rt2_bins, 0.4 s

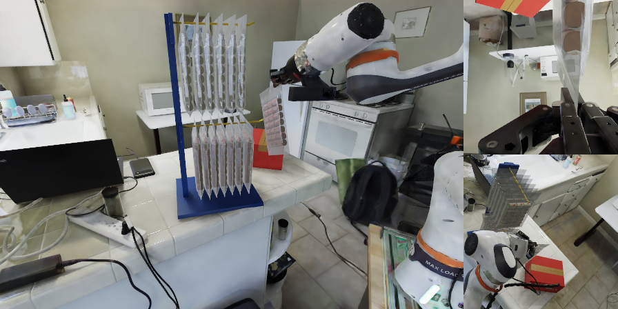R 524 -85 367, 69 -58 -44, 66 75 6, 5. Camera 264 652 466, 46 -78 -42, -86 -51 0

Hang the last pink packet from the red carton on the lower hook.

0 112 153 102 107 112 126 255
